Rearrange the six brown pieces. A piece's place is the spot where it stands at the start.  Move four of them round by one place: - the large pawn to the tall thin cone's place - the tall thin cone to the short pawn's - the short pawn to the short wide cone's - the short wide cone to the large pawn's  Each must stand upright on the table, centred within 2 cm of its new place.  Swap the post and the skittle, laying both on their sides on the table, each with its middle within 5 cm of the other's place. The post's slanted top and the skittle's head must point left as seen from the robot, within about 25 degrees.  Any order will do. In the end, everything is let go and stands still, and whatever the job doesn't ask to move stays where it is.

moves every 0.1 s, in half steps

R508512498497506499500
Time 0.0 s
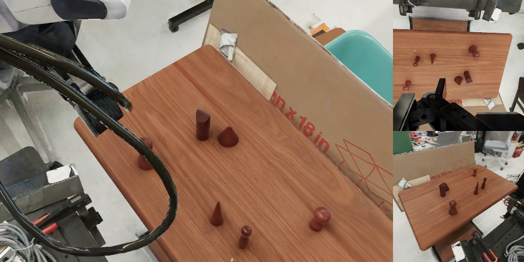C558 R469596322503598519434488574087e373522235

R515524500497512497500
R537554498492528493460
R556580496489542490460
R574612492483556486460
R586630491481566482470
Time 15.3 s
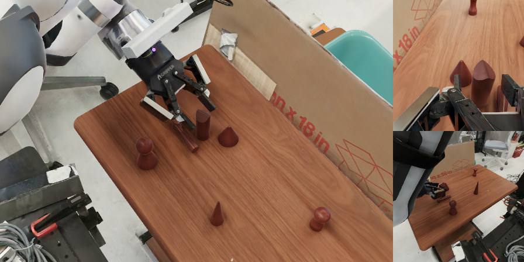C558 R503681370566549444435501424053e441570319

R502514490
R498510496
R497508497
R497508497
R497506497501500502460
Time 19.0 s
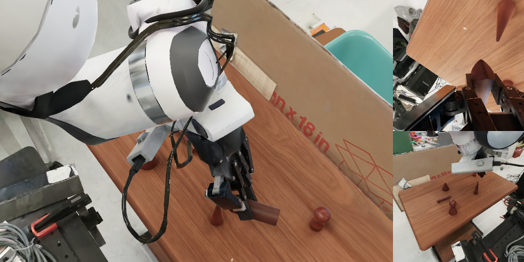C558 R519669321537581455531535588026e441534283

R524508432548600465490
R522532439543592469490
R518560454533572476490
R516580468523556483490
R515586489513534490490
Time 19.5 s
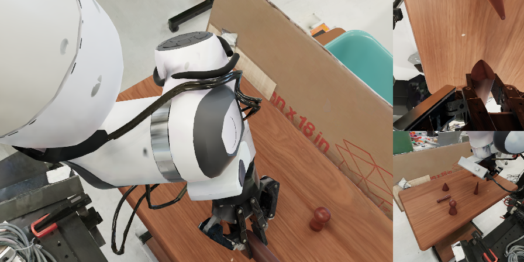C558 R521678308528587459579503561026e444534280

R518584501506518493490
R524560509500506496490
R533536514
R536518516497500495490
R538510515497498493490
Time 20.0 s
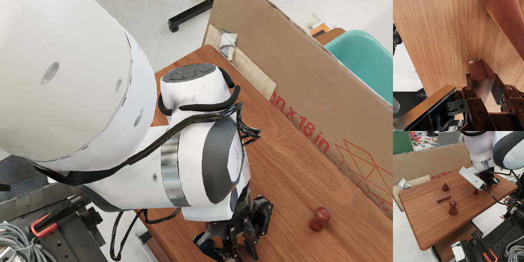C558 R519689307525588460583502556026e450540283

R537504514497498493490
R536504512497498493490
R535500510497498493490
R535498510497498493490
R534498511496496495490
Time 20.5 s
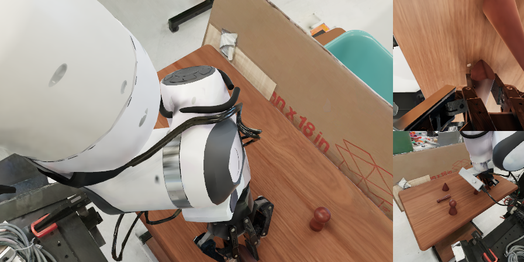C558 R519691307526588460583501556026e450541283

R534498511496496495490
R532498512496496495490
R532498512496496495490
R528498509496498495490
R520498506
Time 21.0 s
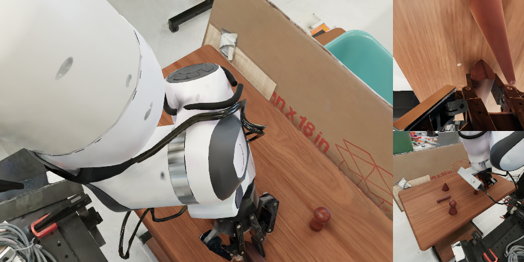C558 R522691309528587460583500556026e451542285

R511498499
R503496497
R499496494
R497496495
R497496497
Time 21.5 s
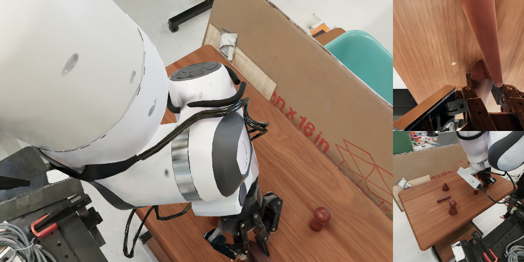C558 R524691309528587459583500556026e451543286

R497496497
R497496499
R497496499
R497496499
R497496499
R497496499
R497496499
R497496499
R497496499
R497496499501500502522
R497494499501500502522
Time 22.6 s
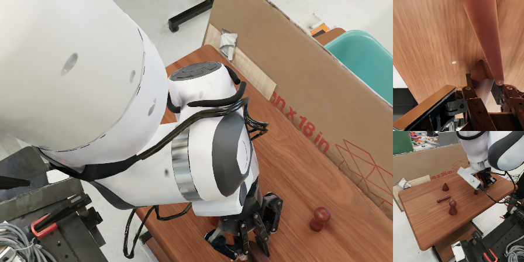C558 R524690308529586459582500557030e451543285

R497482503501498502522
R494470507502496504515
R503452516500480515507
R508436523502464528500
R525440526503442540507
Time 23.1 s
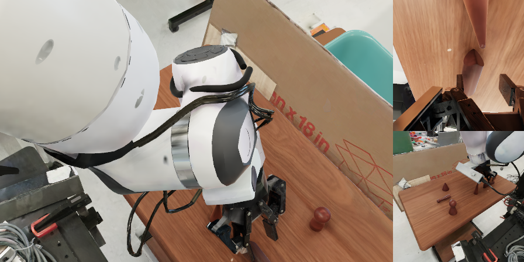C558 R525683312527588462574507567049e449540283

R545450526505426548506
R557466524507418548505
R549486521508436536500
R555496528509430538500
R554502537513422538500
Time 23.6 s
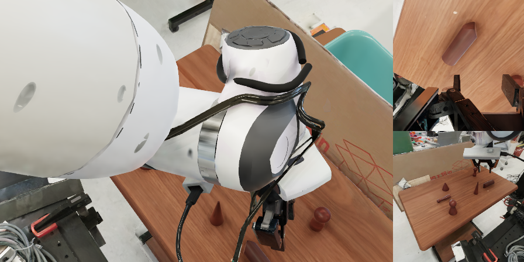C558 R533675314519595474531520593055e450538275

R547508535512436532500
R559508537515428533500
R566506538518418534500
R575504543521406536500
R577502542524410533500
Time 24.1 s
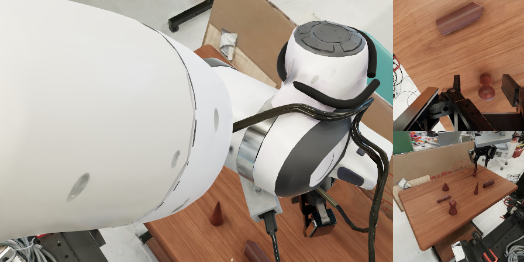C558 R541672319510598486481516597055e456541269

R575506538524416528500
R559516532521440521500
R544524528517462514500
R529528524513482509500
R518524520510494507500
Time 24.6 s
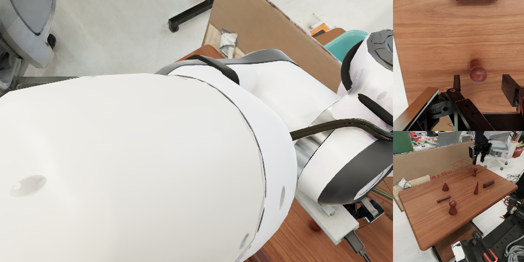C558 R549671322502600497444504582055e463548263

R514518516507500506500
R511514510506502504500
R512512508506504504500
R511512506504504505500
R511512506503504503500
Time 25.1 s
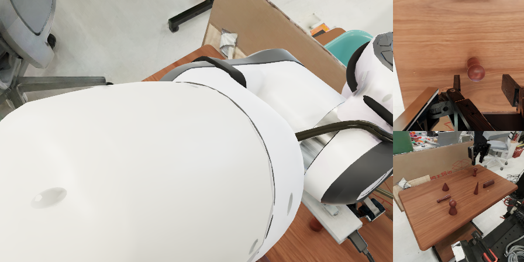C558 R550672324501600498442502582055e464550263

R509510505
R504506505
hold
hold
R497496499
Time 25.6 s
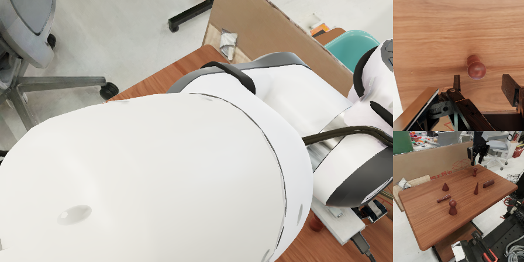C558 R551674325500600500443500582055e466552263

R497496497
R498496496
R498496496
R498496496
R498496496
R498496496
R498496496
R498506496
R496514495
R496532495
R496550495
R497562497
R501568502
R504560505
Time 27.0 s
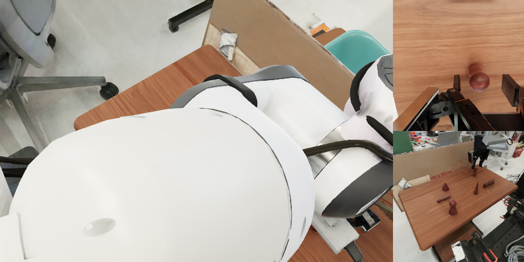C558 R549679323497600500444499583055e467554263

R508548507
R510532508499498494500
R512520508499498494500
R514516507499498494500
R516514506499498494500
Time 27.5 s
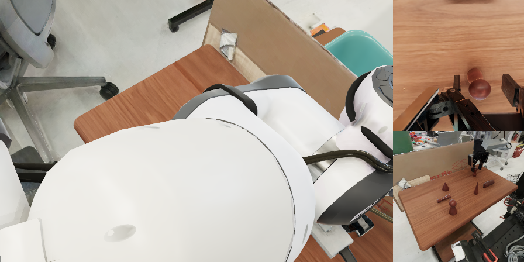C558 R549683323497600500444498583055e468556263

R516514506499498494460
R514514507499498494460
R510512507500500496460
R506508504499500498460
R503504501499502498467
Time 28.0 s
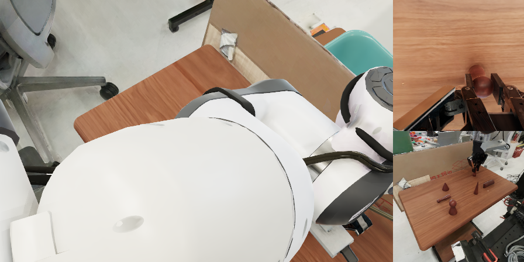C558 R550684324499600500443500582028e468557264

R502502499500502500472
R499502498500502500472
R499500498500502500472
hold
R494488501
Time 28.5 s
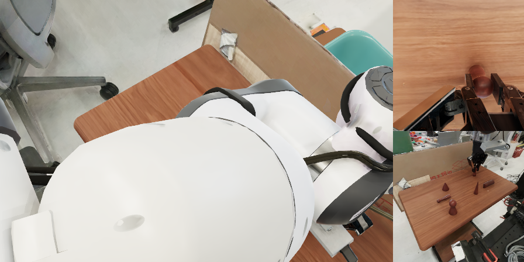C558 R551684324500600500443500582028e468557265

R491474504
R463454519
R436434534
R392434552
R355442563
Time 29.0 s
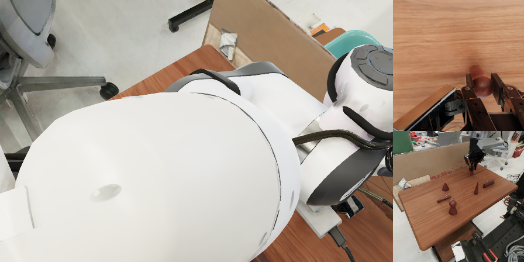C558 R545680331501600501443500582028e466553266

R330456565
R320466563
R330480552
R347488540
R386504520
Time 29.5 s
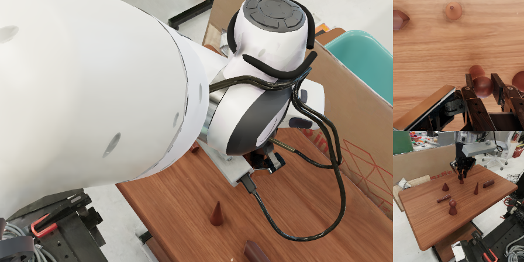C558 R520678346500600500443500582028e458544272

R418518505
R453518489
R476514480
R487510482
R489508485
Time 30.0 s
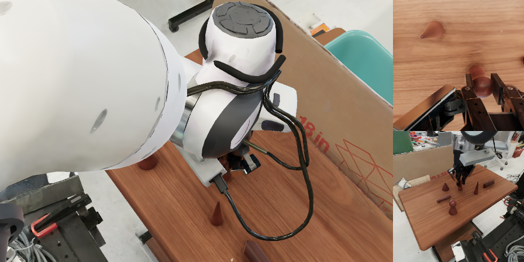C558 R512682347500600500444500583028e456543275

R489508490
R488508492
R486504493
R489500494
R489498494
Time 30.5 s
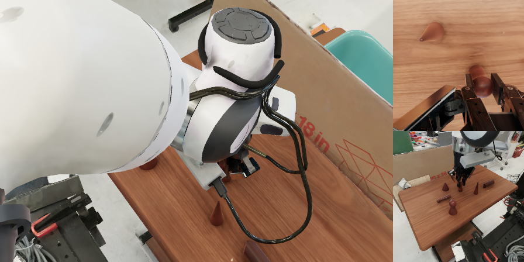C558 R512684347500600500444500583028e457544275

R489496494
R489496494
R490496492
R490496492
R490496492
R492496493
R497496493
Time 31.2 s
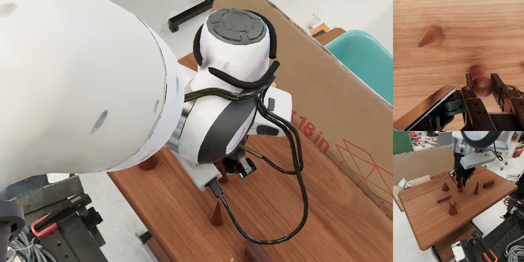C558 R510684347500600500443500582028e456543275

R500496496
R503496497
R504496500
R503496503
R503496503
R503498503
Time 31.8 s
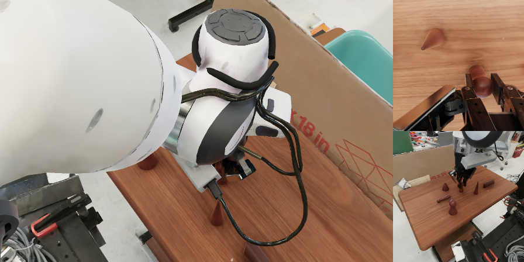C558 R510684346500600500443500582028e456543275

hold
hold
hold
R501498502500500500523
R501498502500500500523
R501482502500500500523
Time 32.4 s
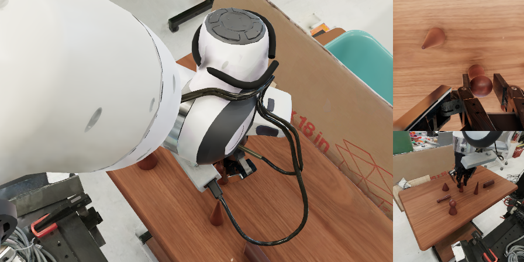C558 R510683346500600500443500582039e455542275

R501468502500500500516
R498440490501500502506
R492418477
R483420440500498504493
R475430403497496503494
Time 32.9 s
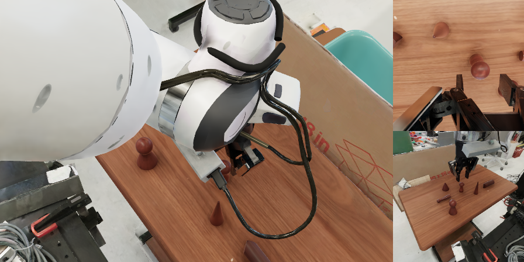C558 R512673344502600501445500583046e451537272

R470462384497496503495
R466488379498496505500
R469504413
R474510448
R479506479
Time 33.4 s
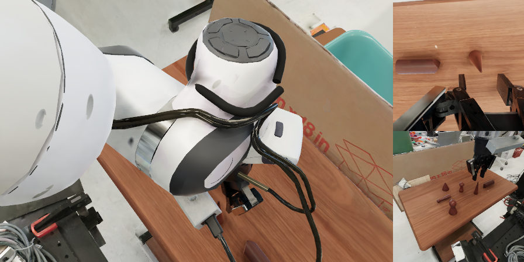C558 R509671327501600498445502583044e444530266

R482502495
R487498501
R492496502
R492496502
R492498502
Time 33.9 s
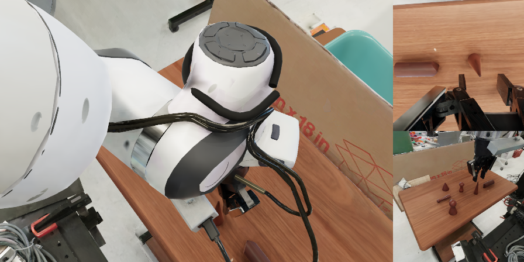C558 R508671327500600499444501583044e443530266

R493498499
R497498497
hold
hold
hold
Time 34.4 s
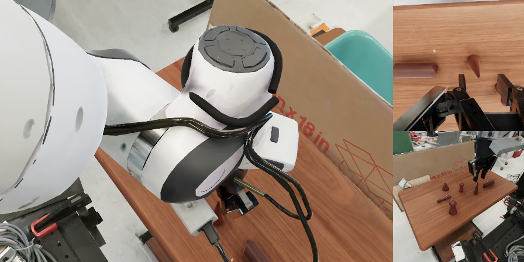C558 R508671326499600500443500582044e443530265

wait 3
R500514500
R500524500
R500550500
R502572499
R504586500
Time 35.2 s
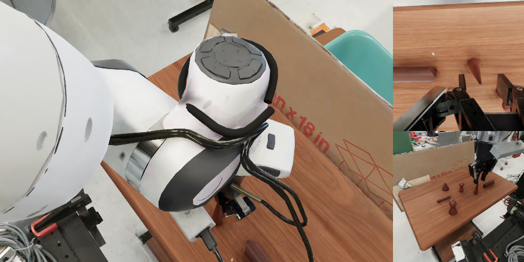C558 R507675326500600501442499582044e445531265

R504590505
R506574508
R509556509
R514536511
R518524509
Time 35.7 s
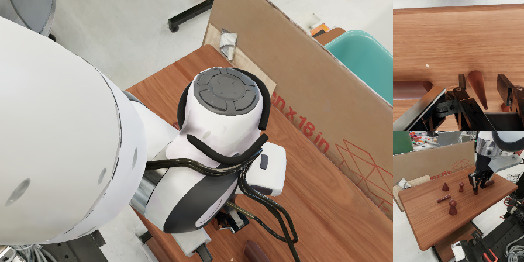C558 R505684325498600502442498582044e450535267

R518518509496502495500
R518516509497502497500
R515516509497502497460
R515516509497502497460
R511516506497502499460
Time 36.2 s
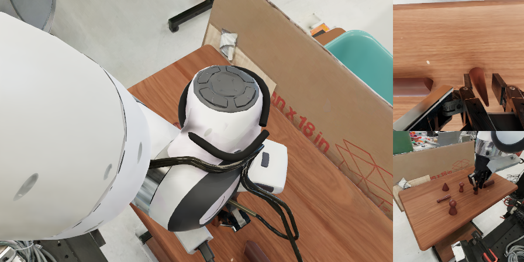C558 R507685326500600501443499582027e451536268

R507514506497502499468
R505508502498502501478
R502506499498500501485
R498506496498500501485
R498506496498500501485
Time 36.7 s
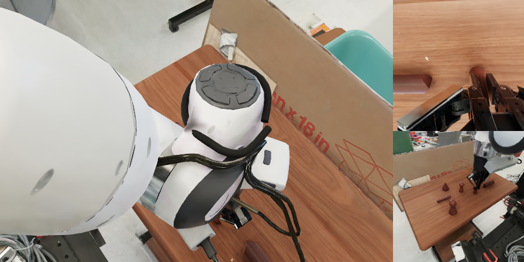C558 R508686327501600500443500582015e452537268

R496506495
R496506495
R496504495
R496504495
R496506495
R496504495
R496504495
R500492496
R505480496
R534458493
R561438494
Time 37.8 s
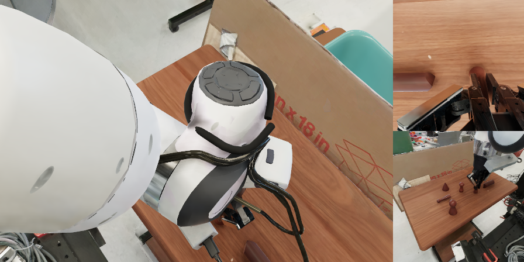C558 R510684326501600499444501583015e452537268

R602438492
R631444492
R648460496504498505490
R656478499505496506490
R647500503507496506490
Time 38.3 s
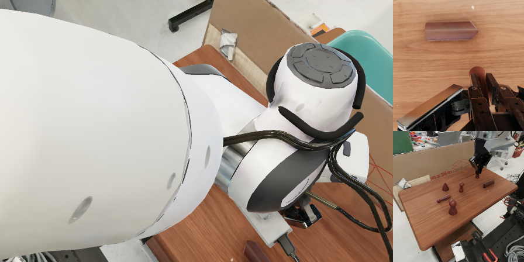C558 R534677323502600497445504583015e457542267

R636514508507496506490
R596528513507496506490
R567534515507496506490
R535528519506496504490
R520514519505496502490
